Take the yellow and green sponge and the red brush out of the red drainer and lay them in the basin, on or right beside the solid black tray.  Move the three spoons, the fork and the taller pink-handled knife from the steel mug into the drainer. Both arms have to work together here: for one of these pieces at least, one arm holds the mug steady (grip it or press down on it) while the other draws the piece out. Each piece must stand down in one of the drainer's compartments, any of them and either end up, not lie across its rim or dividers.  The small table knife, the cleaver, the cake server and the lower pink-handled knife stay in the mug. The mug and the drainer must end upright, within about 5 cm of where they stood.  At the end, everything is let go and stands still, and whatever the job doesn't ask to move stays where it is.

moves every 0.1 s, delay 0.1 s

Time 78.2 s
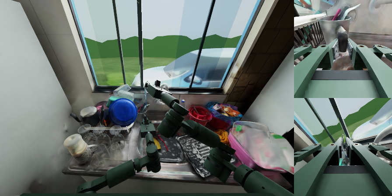C532 R503562394468513594588540524009e583605305 L496643394489535593599500512023e443625276 E500532

R540489467503504497500e494526482
R556492465502506498500e493529477
R565498467501507499500e493529475
R566505471499508500500e494525476
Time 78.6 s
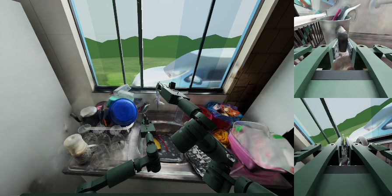C532 R527558379478510597592535518009e581615297 L497643394489535593599500512023e443625276 E500532

R556509477497507501500e494518481
R534508486498504501500e496510488
R511503495e499505495
hold
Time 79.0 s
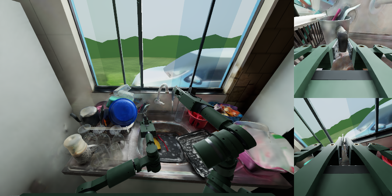C532 R543561373484512598593536510009e579622291 L496643394489535593599500512023e443625276 E500532

hold
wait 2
R508502508500502500500e503501500
R530507528500507498500e512505500
R559516549499512496500e522509500
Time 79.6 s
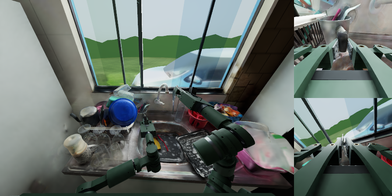C532 R549562379489512599594535506009e583623290 L496643394489535593599500512023e443625276 E500532

R585524561498516495500e530511499
R603531562497517494500e535512497
R614536555497517493500e536511495
R609535542497516493500e532510494
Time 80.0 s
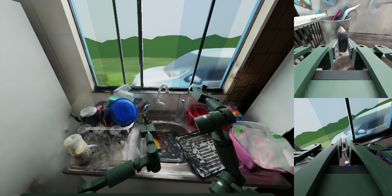C532 R586572402512514598595527485009e593627290 L496643394489535593599500512023e443625276 E500532

R590530527497512495500e525506495
R555518513498507497500e516504496
R520507504499503499500e506501499
R503501500
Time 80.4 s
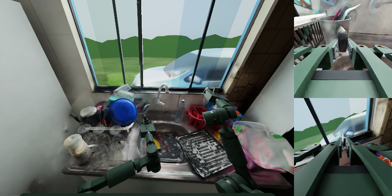C532 R618583413528516595593520469009e603630287 L496643394489535593599500512023e443625276 E500532

hold
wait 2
R500505501501500500500
R500511501503500500500
R500514500503500500500
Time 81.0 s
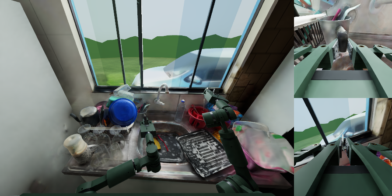C532 R618584413528515595593521470009e604631286 L496643394489535593599500512023e443625276 E500532

R500515500503500501500
R500509500
R501509499
R501511499501500500500
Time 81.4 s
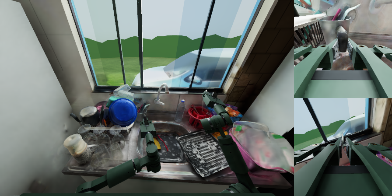C532 R618589413527511596593522471009e604635280 L496643394489535593599500512023e443625276 E500532

R501514499
R501515499
R501514499
R501514498
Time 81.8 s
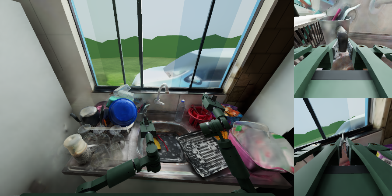C532 R618595412527510596593523471009e604638275 L496643394489535593599500512023e443625276 E500532

R501508499
R501508499
R501511499
R502513499
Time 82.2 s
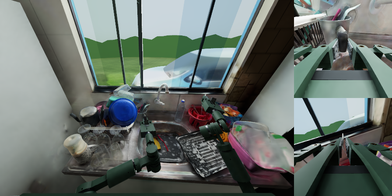C532 R618599412527510596593523471009e604639272 L496643394489535593599500512023e443625276 E500532

R502513498
R501514498
R501514498
R501508499
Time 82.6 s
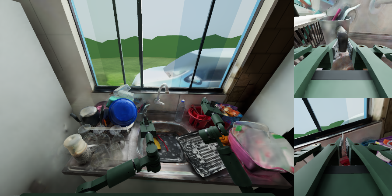C532 R619604411527510596593523471009e605641269 L496643394489535593599500512023e443625276 E500532

R501508499
R501512499
R501508499500500500523
R501502499500500500523
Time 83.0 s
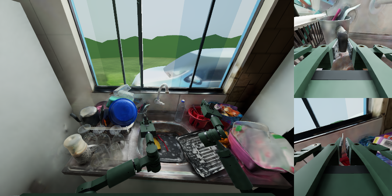C532 R619609411527510596593522471014e605642266 L496643394489535593599500512023e443625276 E500532

R500500500500500500517
hold
hold
hold
